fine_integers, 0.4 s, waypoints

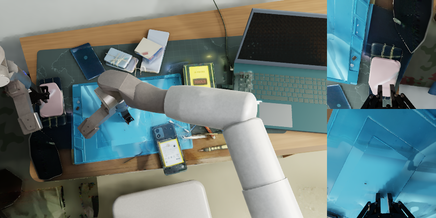R 450 51 10, 0 0 -100, 89 45 0, 13. L 530 296 104, 0 0 -100, -17 99 0, 14. Camera 153 -23 969, 30 -6 -95, -21 -98 0
45004,5150,1014,-16454,-26754,-54,1268,52959,29614,10387,-2660,31279,16,1390

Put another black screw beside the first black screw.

44925,5029,620,-16468,-26779,48,0,52968,29622,10391,-2656,31283,11,1442
